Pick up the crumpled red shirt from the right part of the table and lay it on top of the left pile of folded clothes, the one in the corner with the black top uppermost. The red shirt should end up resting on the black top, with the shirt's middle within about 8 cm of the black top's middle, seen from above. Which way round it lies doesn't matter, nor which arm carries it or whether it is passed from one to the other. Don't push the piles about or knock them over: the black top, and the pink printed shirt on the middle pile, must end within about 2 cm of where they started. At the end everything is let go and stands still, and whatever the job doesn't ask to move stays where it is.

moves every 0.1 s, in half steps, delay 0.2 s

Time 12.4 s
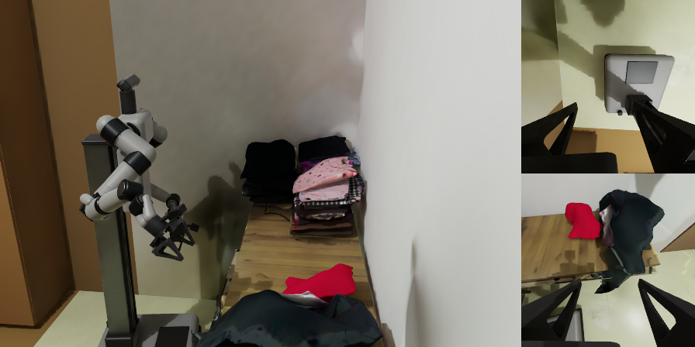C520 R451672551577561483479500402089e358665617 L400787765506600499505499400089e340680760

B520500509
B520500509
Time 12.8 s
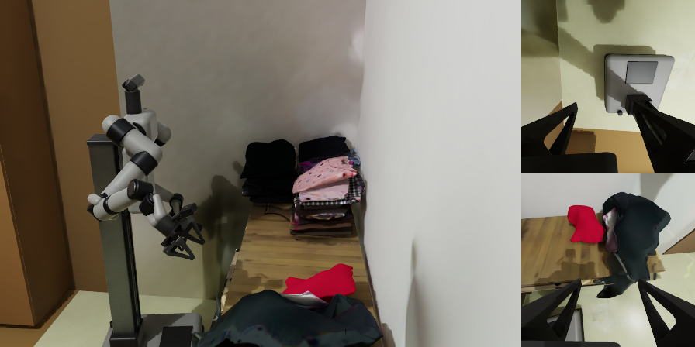C520 R459672553577561485480500402089e364665617 L404787766506600500507499400089e344680759

B519500509
B519500508
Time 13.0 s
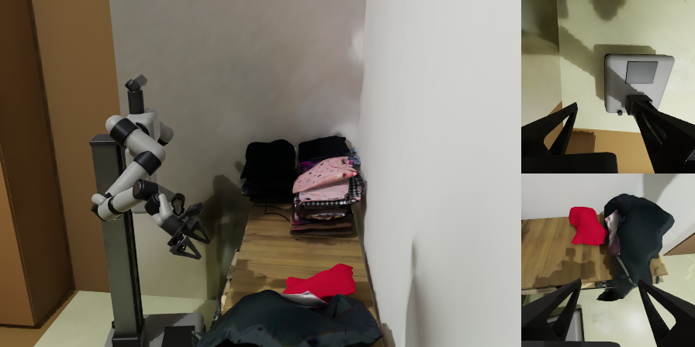C520 R463672554578561485481500402089e368665617 L406787766506600500508499400089e346680759

B519500509
B519500509
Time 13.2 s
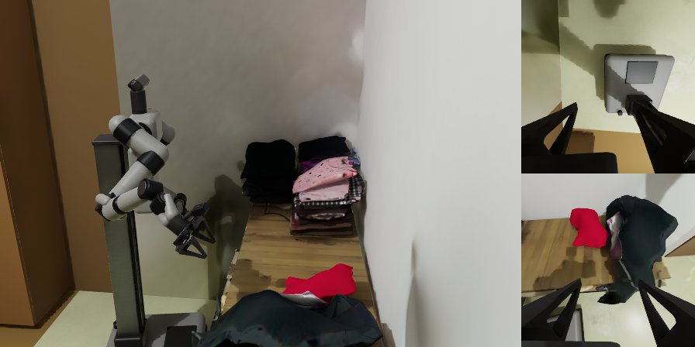C520 R467672555578561486482500402089e371665617 L408787767506600500509499400089e348680759

B519500509
B519500509
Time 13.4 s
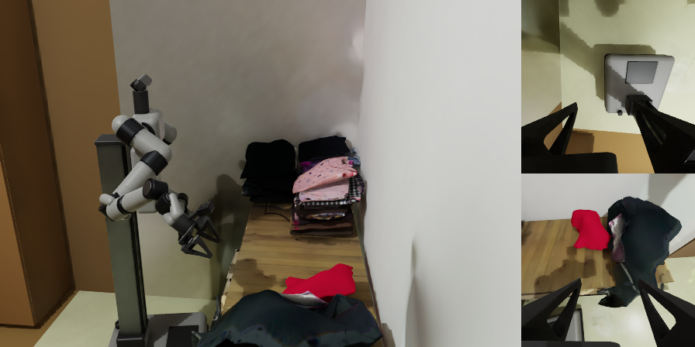C520 R471672556578561487483500401089e375665617 L410787767506600500510499400089e350680759

B519500508
B519500508
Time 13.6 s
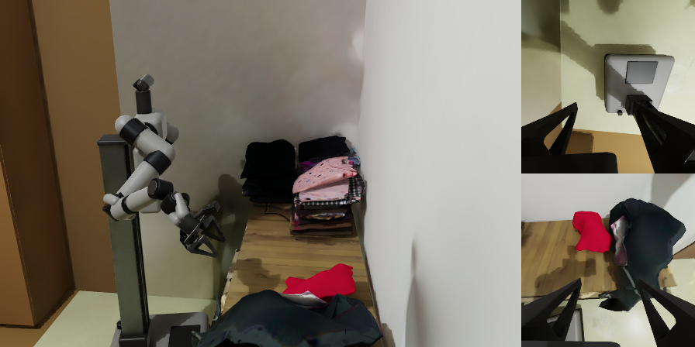C520 R474672557578561488484500401089e378665617 L412787768506600500511499401089e352680759

B519500509
B520500509
